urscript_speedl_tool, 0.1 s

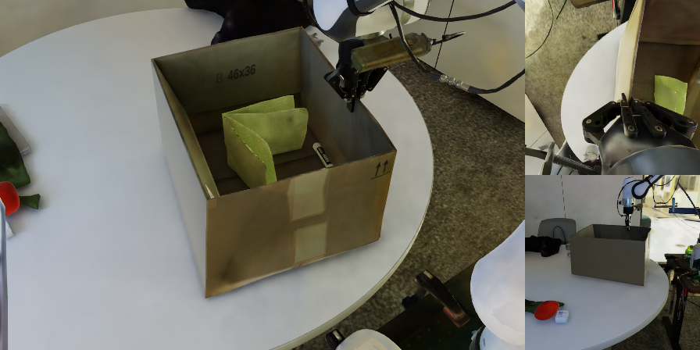R 182 628 837, 3 100 0, -92 3 -38, 8. Camera 881, 0 70 71, 100 0 0

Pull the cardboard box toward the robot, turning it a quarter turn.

speedl(in_tool([-0.022, -0.023, 0.005, 0.00, 0.01, -0.30]), a=5)
rq_move(255)
